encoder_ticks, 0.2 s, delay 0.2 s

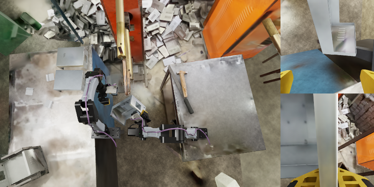R joints 89 121 64 -27 61 47, 151 44 15, 87 3 -49, 32 -80 51, 11. L joints 2 106 77 -85 16 93, 243 273 90, -37 -30 -88, -92 2 39, 79. Camera 23 -6 1257, 21 5 -98, 0 -100 -5
3062,3425,2781,1737,2738,2585,11,2072,3251,2921,1084,2234,3108,79

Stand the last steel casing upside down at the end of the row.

3074,3425,2808,1785,2812,2590,0,2062,3254,2935,1034,2258,3068,80
